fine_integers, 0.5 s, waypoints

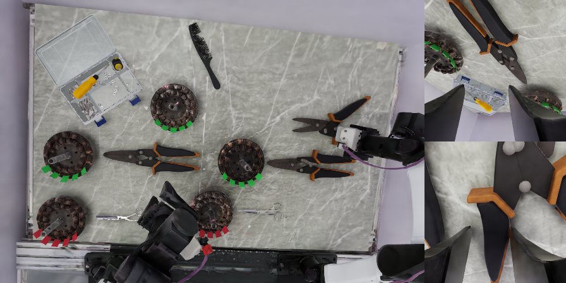R 412 -410 18, 4 34 -94, 99 -12 0, 45. L 273 160 170, 23 -11 -97, -77 59 -25, 52. Camera 477 96 804, -10 -8 -99, 5 -100 8
41212,-40955,1846,-21575,-19135,-3857,4528,27337,15961,17043,-13271,26582,-3093,5223

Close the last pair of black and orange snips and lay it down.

41135,-40878,4567,-21631,-19132,-3817,4640,27343,15957,17048,-13267,26573,-3108,5188
